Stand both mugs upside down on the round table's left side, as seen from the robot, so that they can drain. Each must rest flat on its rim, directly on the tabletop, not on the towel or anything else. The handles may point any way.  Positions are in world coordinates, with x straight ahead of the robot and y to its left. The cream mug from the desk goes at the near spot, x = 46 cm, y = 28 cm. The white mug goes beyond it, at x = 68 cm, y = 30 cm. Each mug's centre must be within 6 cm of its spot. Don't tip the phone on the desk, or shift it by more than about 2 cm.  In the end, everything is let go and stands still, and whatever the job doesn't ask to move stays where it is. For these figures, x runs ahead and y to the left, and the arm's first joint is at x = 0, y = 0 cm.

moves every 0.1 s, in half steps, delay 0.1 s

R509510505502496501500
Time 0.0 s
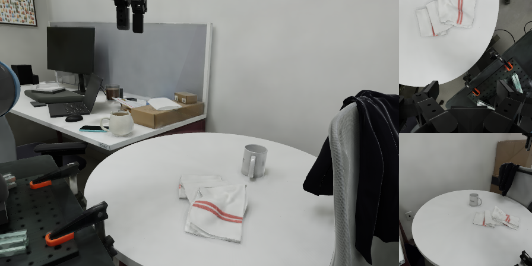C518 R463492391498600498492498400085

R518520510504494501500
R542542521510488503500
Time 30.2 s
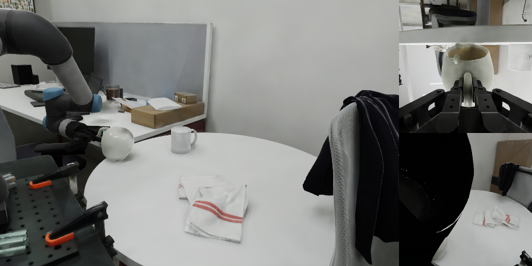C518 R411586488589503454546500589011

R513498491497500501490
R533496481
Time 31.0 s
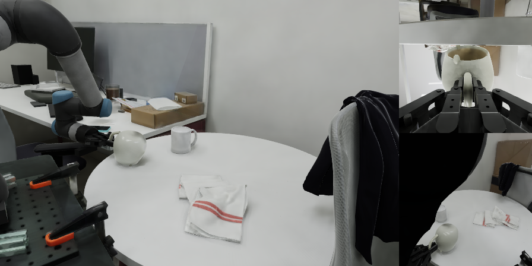C518 R427588478589503454546502589011

R536518486
R518522495
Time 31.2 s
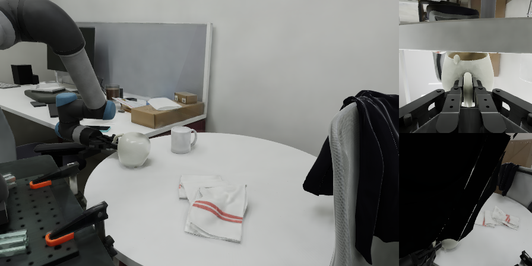C518 R430590477589503454546502589011

R512524495
R504518499
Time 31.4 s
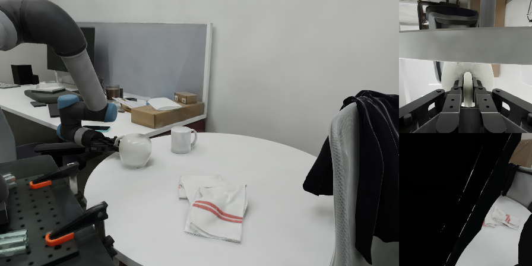C518 R431592476589503454546501589011

R504512499
R503506499
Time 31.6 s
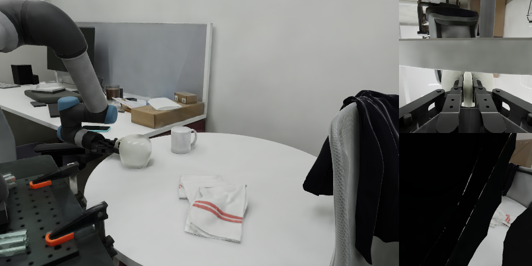C518 R432593476589503454546501589011

R503504499
hold
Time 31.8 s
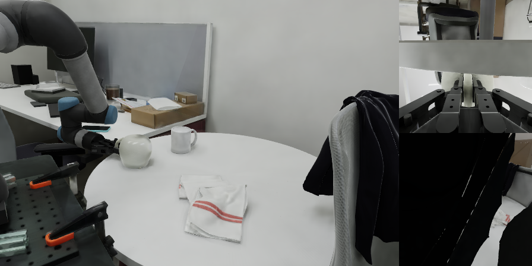C518 R432593476589503454546501589011

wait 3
R503502499500500500528
R502502501500500500528
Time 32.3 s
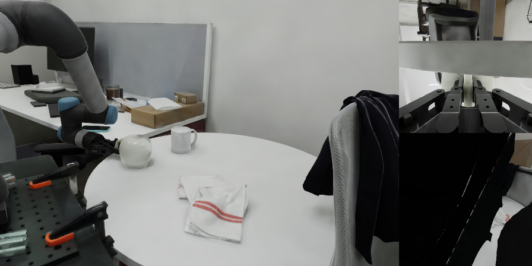C518 R432593476589503454546501589011

R500502500500500500528
R500500500500500500518
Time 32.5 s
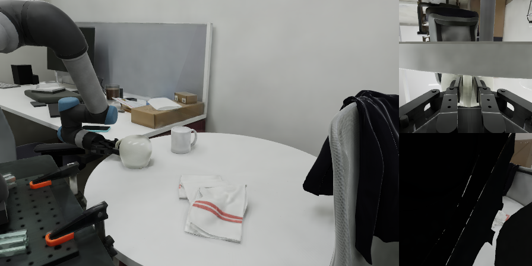C518 R432593476589503454546501589032

R501500498500500500506
hold
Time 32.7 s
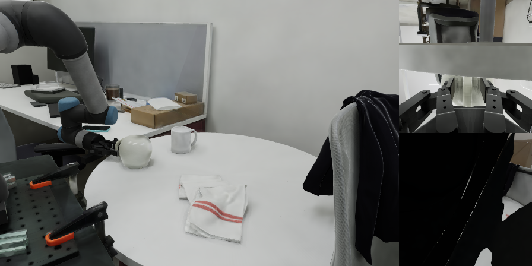C518 R432594476589503454546502589038

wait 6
R494498505
R489498507
R472490515
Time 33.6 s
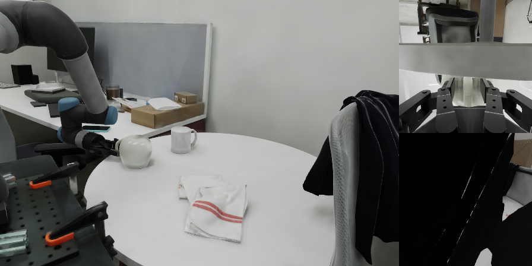C518 R431593477589503454546501589038

R461486519
R448454526502500501540
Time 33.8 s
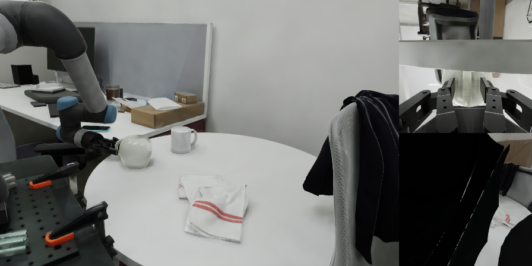C518 R428592478589503454546501589038

R446426527501502503540
R456408522505502510540
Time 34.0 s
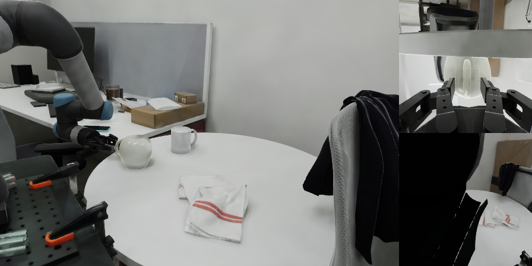C518 R424586480589504454546501589051

R467412517507500517534
R482434509510498516522
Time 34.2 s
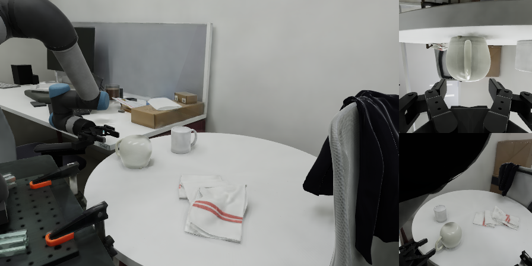C518 R421579482588509453547502588074

R489452507507498513511
R494476505505500506500
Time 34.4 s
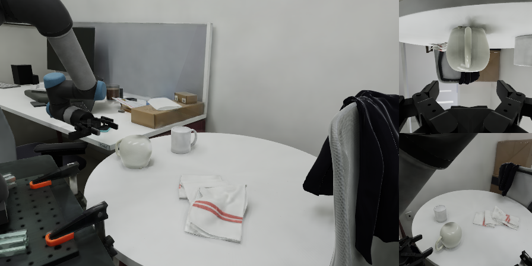C518 R420574482588513454546502589085

R497486503
R497496501
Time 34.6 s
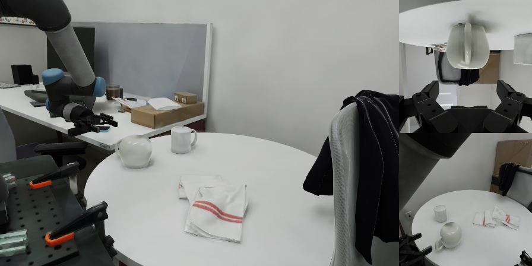C518 R419573482588515454546502589085

hold
R497496501
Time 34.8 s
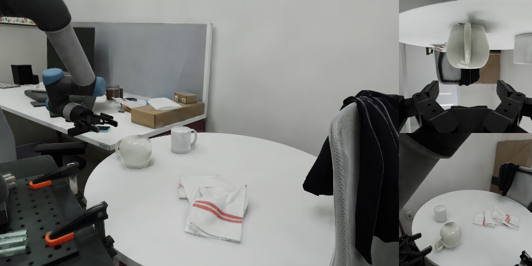C518 R419573482588515454546502589085

R499496502
hold
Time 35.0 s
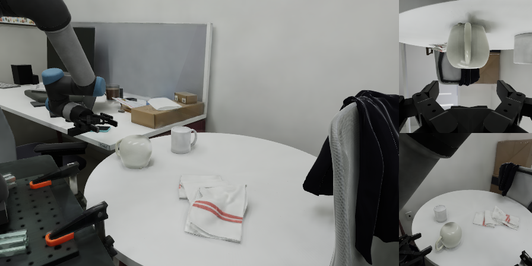C518 R419573482588515454546502589085

hold
hold
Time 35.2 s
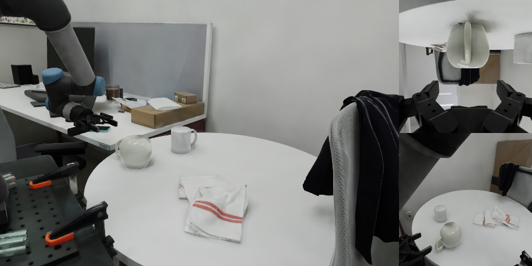C518 R419573482588515454546502589085

hold
hold
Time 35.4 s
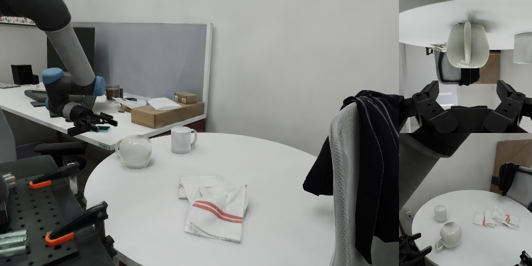C518 R419573483588515454546502589085

hold
hold
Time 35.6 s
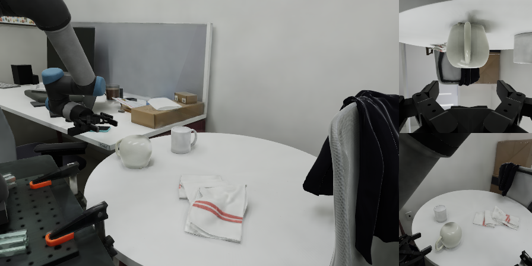C518 R419573483588515454546502589085

hold
hold
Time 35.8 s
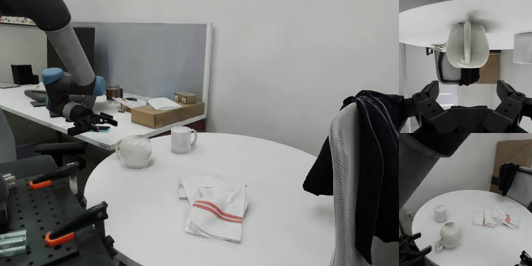C518 R419573483588515454546501589085

done
